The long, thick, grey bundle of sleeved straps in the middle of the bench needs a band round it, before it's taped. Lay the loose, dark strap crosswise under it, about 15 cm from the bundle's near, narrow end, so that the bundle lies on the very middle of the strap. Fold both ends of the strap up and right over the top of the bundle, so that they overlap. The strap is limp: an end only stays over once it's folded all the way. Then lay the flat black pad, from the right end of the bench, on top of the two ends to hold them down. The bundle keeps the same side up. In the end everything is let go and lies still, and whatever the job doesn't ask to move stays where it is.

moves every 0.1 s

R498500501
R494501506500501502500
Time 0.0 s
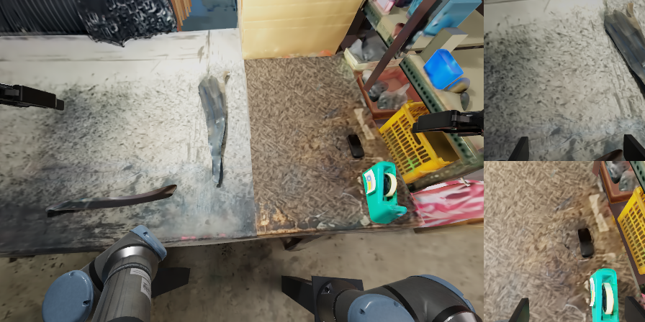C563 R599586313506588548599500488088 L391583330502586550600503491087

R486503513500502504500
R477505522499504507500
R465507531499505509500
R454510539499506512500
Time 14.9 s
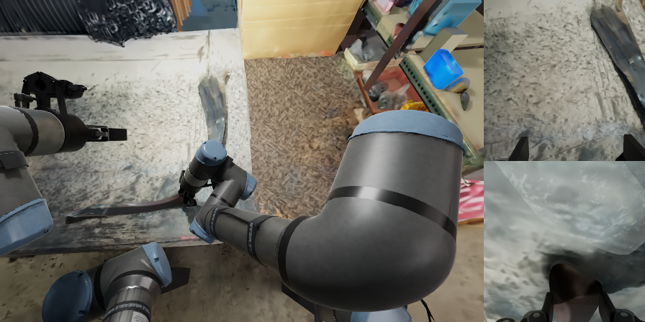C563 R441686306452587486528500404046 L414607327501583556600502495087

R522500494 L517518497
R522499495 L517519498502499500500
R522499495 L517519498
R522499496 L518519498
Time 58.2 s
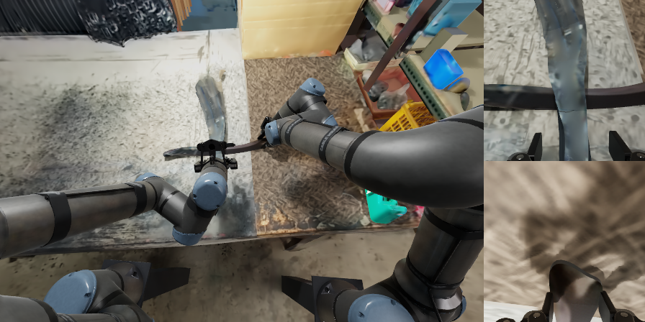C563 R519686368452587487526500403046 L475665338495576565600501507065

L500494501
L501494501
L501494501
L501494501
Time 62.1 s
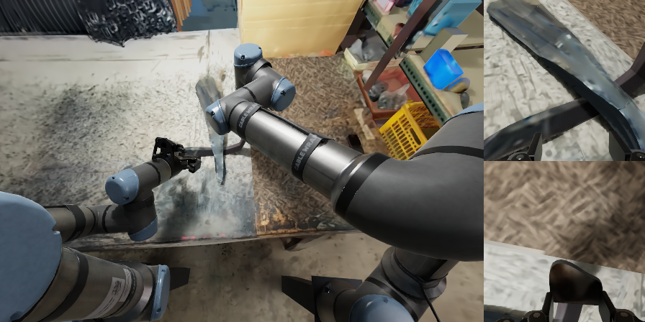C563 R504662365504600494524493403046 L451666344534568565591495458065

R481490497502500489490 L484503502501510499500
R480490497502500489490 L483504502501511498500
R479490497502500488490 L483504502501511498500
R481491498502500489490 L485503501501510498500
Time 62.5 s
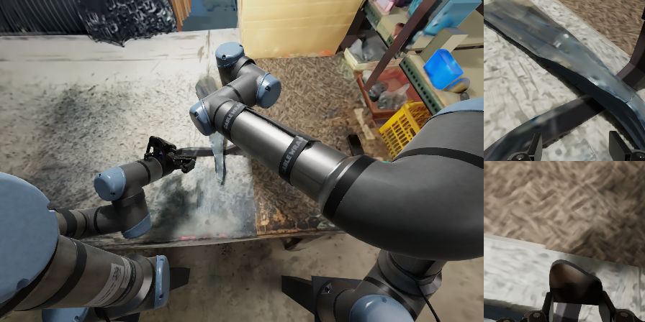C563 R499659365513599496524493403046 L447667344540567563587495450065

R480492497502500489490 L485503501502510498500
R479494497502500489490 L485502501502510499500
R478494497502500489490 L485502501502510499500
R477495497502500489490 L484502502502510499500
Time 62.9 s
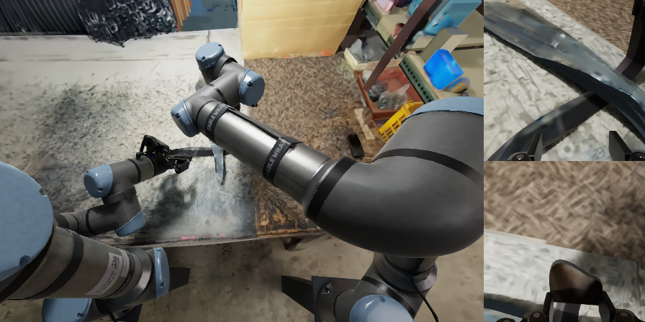C563 R494658364522598497523492403046 L444667345546565560582495443065

R477495497502500489490 L484503502502510498500
R479495497502500490490 L485503502502509498500
R479497497502500489490 L484502502502510498500
R478498497502500489490 L484502503502510498500
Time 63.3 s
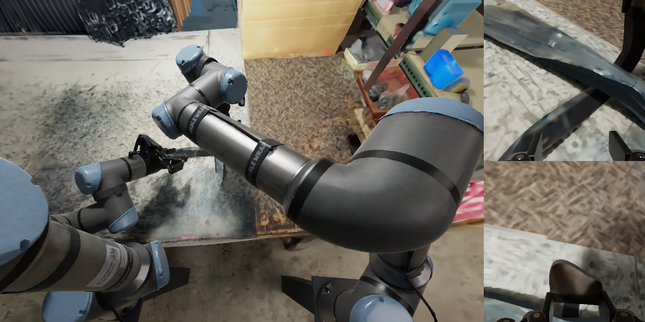C563 R489656363530595499522491403046 L440668346552564557577494437065

R478499497502500489490 L483502503502510499500
R477500497502500488490 L483502503502511499500
R476500497502500488490 L483502503502511499500
R479500497501500489490 L485502502502510499500
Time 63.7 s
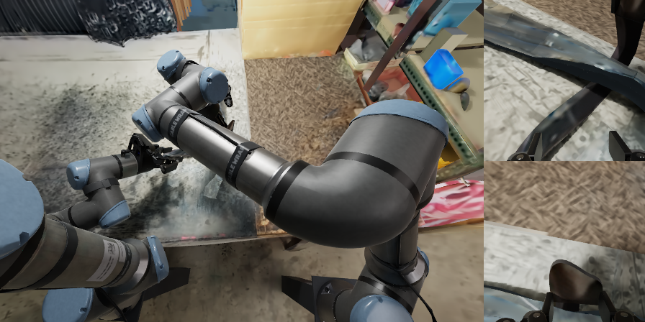C563 R484656362540592500522491403046 L436669346557563553571495430065

R479502497501500490490 L485502502502510498500
R479503497501500490490 L485502502502510498500
R478505497502500489490 L484502502502510498500
R478506497502500489490 L483502503502510498500
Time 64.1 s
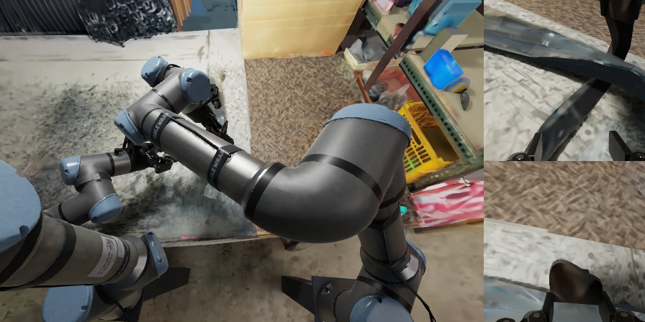C563 R478657362547588501521489403046 L432669347562561549565495424065

R477506497502500488490 L483502503502510498500
R479506497502500489490 L484502502501509499500
R480507497502500489490 L484502502501510499500
R480508497502500489490 L483502502502510499500
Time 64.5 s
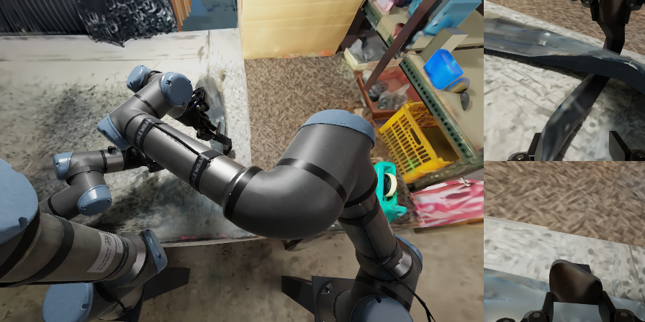C563 R473658361556583502520489403046 L428670348567560545558495419065

R480510497502500489490 L483502503502511498500
R480511497502500488490 L482502503502511498500
R480512497502500488490 L482503503502511498500
R483510497502500490490 L485503502501510498500
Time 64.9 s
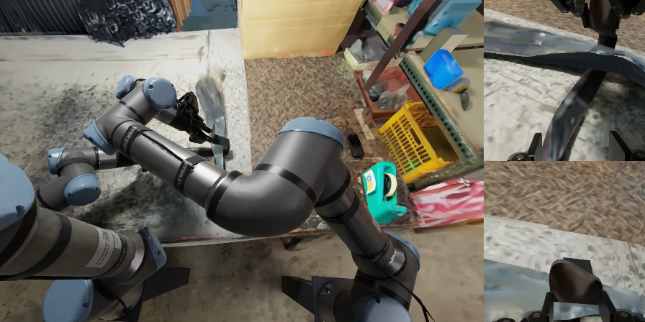C563 R468661360563577503519489402046 L424670349571558540551496414065

R484512497502500490490 L484503502501510498500
R485513498502500490490 L484503502501510499500
R485515498502500489490 L483503502502510499500
R485517498502500488490 L482503502502511499500
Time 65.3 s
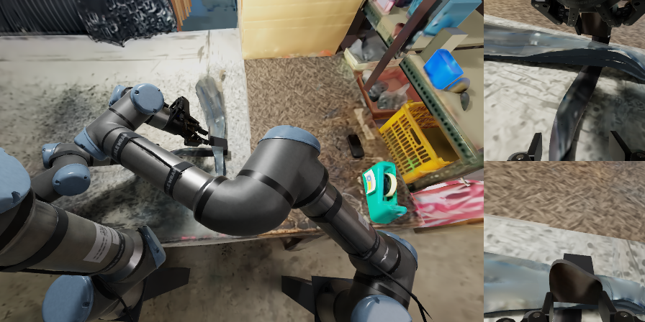C563 R465664360570572504518489402046 L420671349575557534543497410065

R484518498502500488490 L481503502502511498500
R487515498501500489490 L484503502501509498500
R491511498501500492518 L483503502501510498500
R494507499501500495518 L481504502502511498500
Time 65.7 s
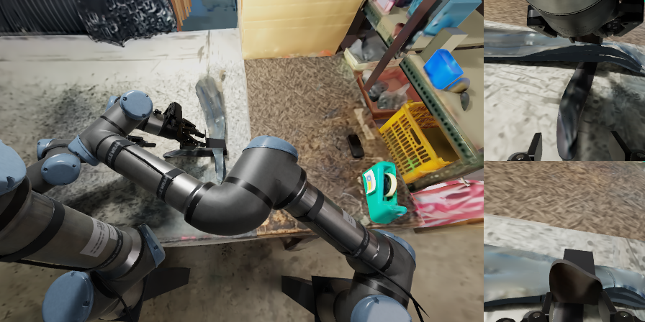C563 R461667359576565505517488402046 L416671350578555529536498407065

R497504499500500498518 L479504502502512498500
R498502500500500499518 L478504502502513498500
R499501500500500500517 L479504502502512499500
R500495500 L485503502501509499500
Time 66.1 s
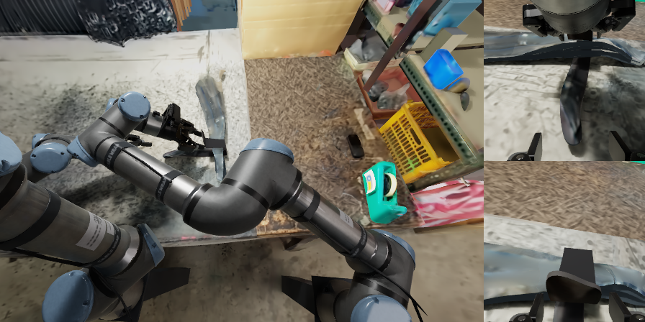C563 R461668359577564505516488402064 L410672351582554522526499403065

R500489500 L490502501501506499500
R500483500 L495502500500503499500
R500478500 L498502500
R500476500
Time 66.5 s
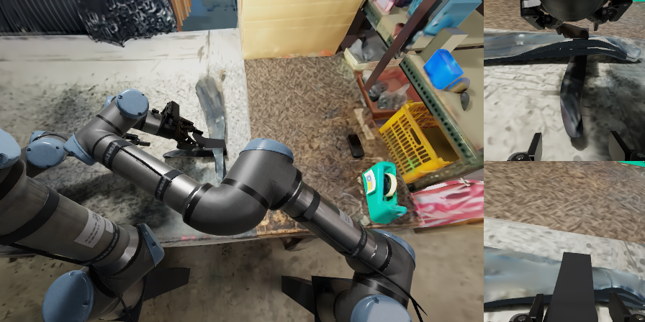C563 R461665359577564505516488402064 L409672351583553519523500403065

R500475500
R500475500
R500475500
R506482501499500507500
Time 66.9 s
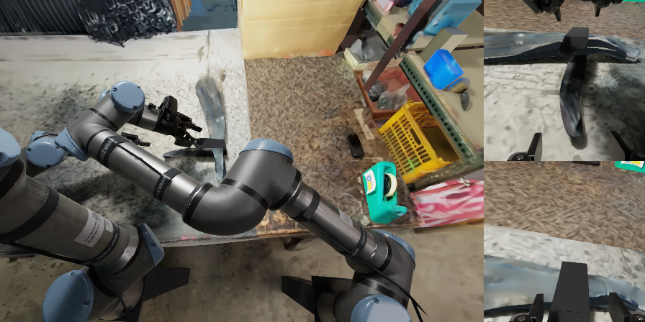C563 R461659359577564505516488402064 L409672351583553519523499403065

R511489501499501514500
R513494501499501515500
R518497502498502520500
R520499502498502523500
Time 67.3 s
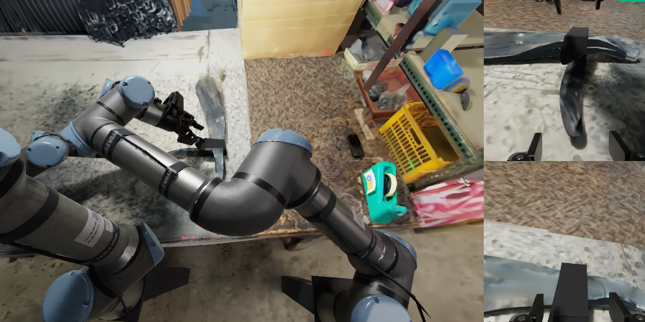C563 R463657359568573504517489402064 L409673351583553519523499403065

R518500502498501520500
R519501502498501523500
R520501502498501524500
R516501501498501521500
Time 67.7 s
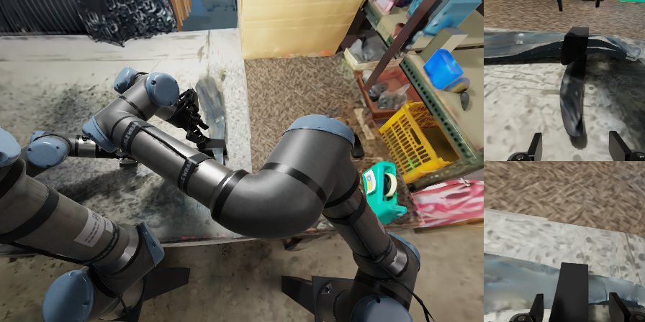C563 R467658360554584502518491402064 L409673351583553519523499403065

R518501502498502523460
R519501502498502525460
R516500502498502520460
R517500502498502523490
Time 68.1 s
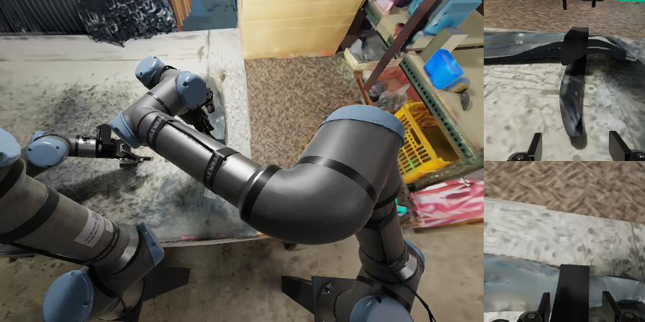C563 R471658360537593499518492402045 L409673351583553519523499403065

R518500502498502524460
R515500501499501520463
R517500501499501522477
R518500501498501524477
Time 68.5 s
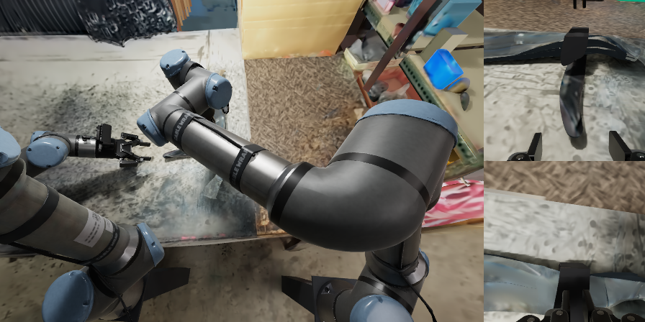C563 R475659360520598498518494402010 L409673351583553519523499403065

R516500501499501520485
R517500502498502523500
R518500502498502524500
R516499502498502521500
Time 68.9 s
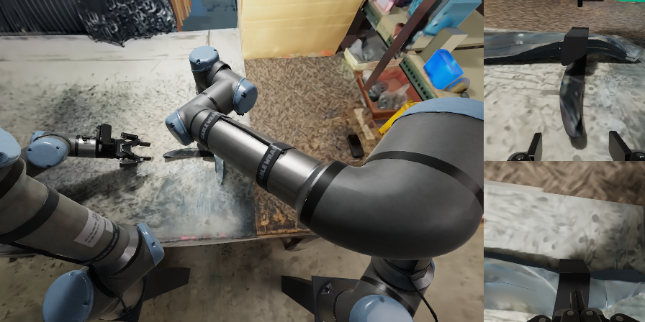C563 R479660361501600496517496402000 L409672351583553519523499403065

R517500502498502523500
R518501502498502524500
R515501501499501520500
R516504501499501522500
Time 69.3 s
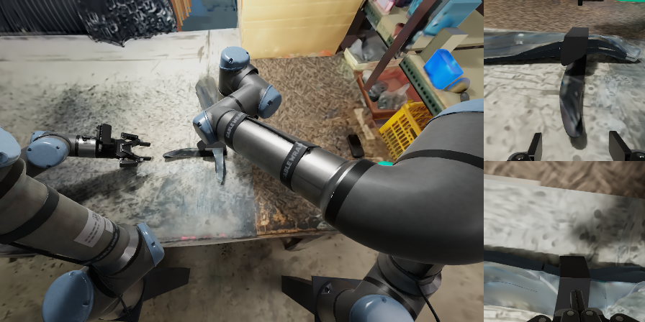C563 R482660361483598494516497401000 L409672351583553519523499403065

R516506501499501523500
R514506501499501520500
R511510501499501519500
R509513500499501517500
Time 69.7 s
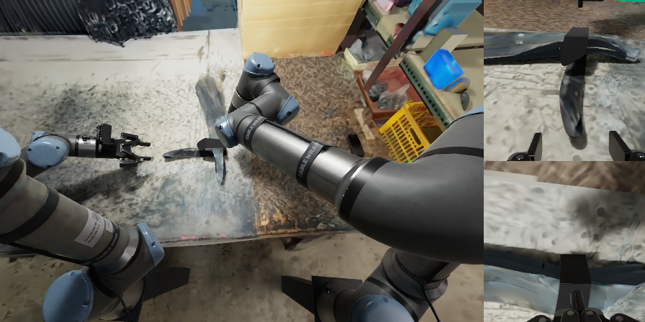C563 R485662361466594494516499401000 L409672351583553519523499403065

R507517500498501516500
R506520500498501515500
R505519500498501513500
R503519500499500510500
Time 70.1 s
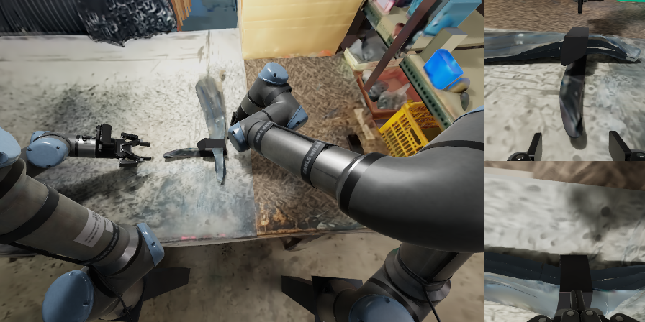C563 R486666361455589493515500401000 L409672351583553519523499403065

R501518499499500508500
R500517499499500506500
R500516499499500505500
R500515499500500504500
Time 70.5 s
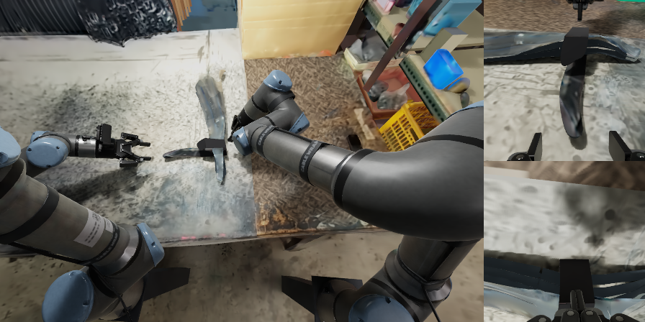C563 R486671361450586492515500401000 L409672351583553519523499403065

R500513499500500504500
R500512499500500503500
R500511499500500503500
R500510500
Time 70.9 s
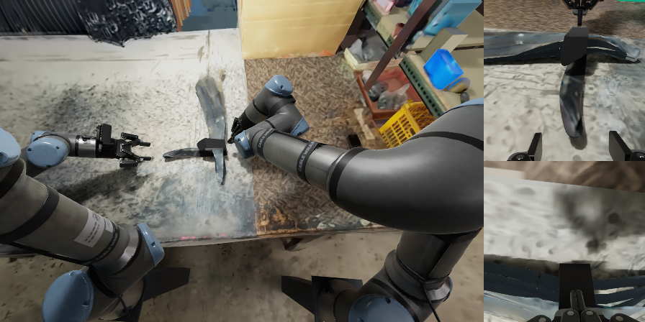C563 R486673361448585492515500401000 L409672351583553519523499403065

R500509500500500502500
R500508500500500502500
R500508500
R500507499499500502500
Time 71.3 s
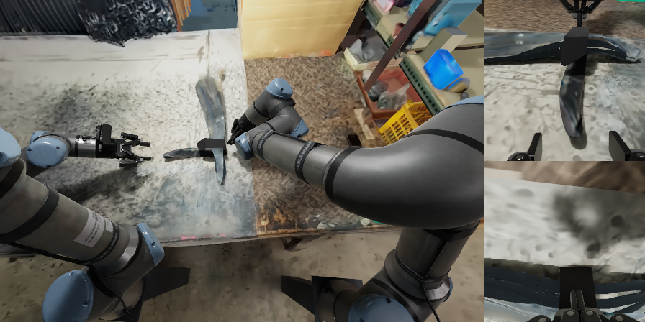C563 R485676361446584492515500401000 L409672351583553519523499403065

R501506499
R501505499
R501505499500500502500
R501505500
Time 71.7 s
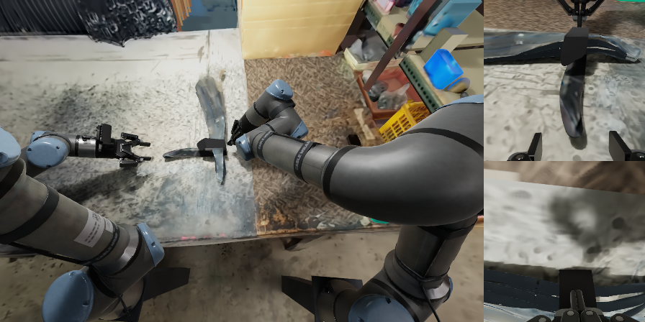C563 R485677361445583491515500401000 L409672351583553519523499403065

R501504500
R501504500
R501504500
R501504499500500501500
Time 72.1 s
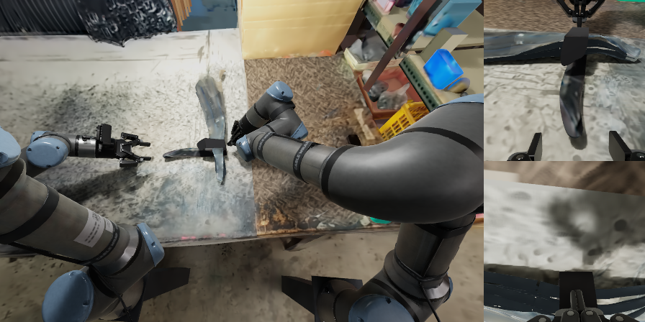C563 R485678361445583491515500401000 L409672351583553519523499403065

R501504499
R501504499
R501504499500500502500
R501504500
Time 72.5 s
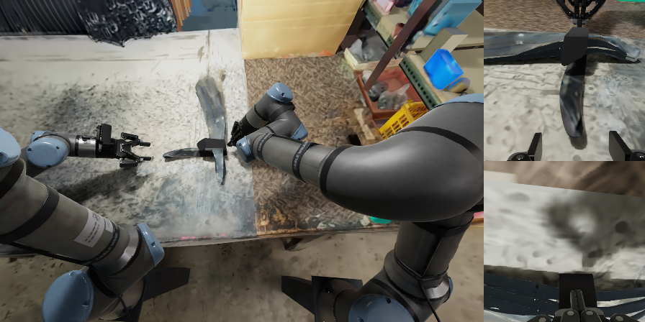C563 R485679361444582491515500401000 L409672351583553519523499403065

R501503500
R501502500
hold
hold
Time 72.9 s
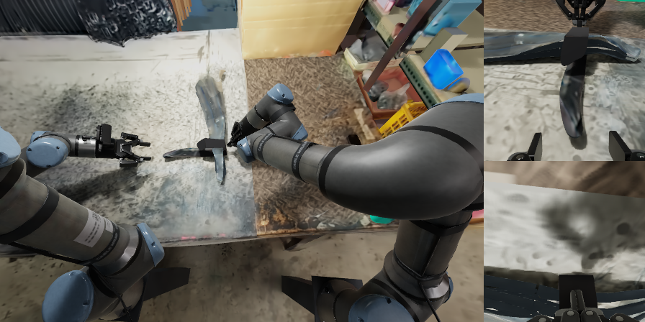C563 R485679361443582491515500401000 L409672351583553519523499403065

hold
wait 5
L504503501
L509507502
L513511503
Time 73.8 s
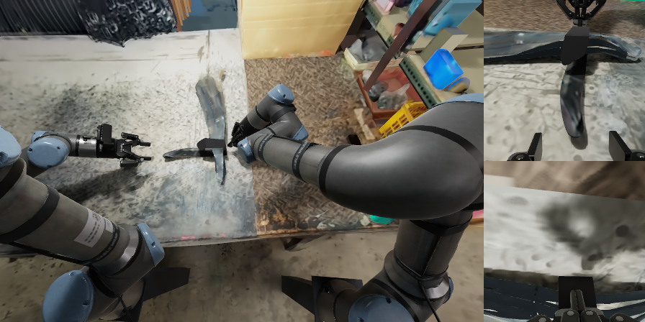C563 R485680361443582491515500401000 L409673351583553519523499403065

L517514503
L518516503
L519516503
L519516503500500500500
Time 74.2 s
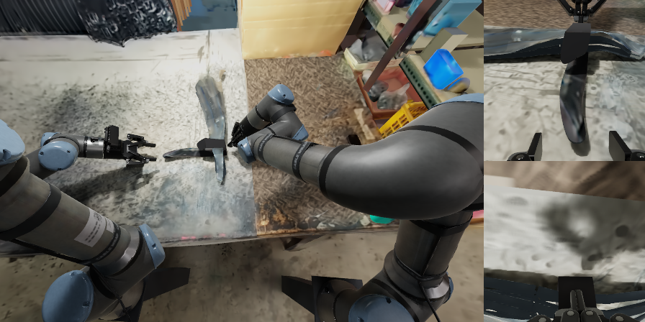C563 R485680361443582491515500401000 L413677352583553519523499403065

L519515503
L518514503
L517512503
L516511503
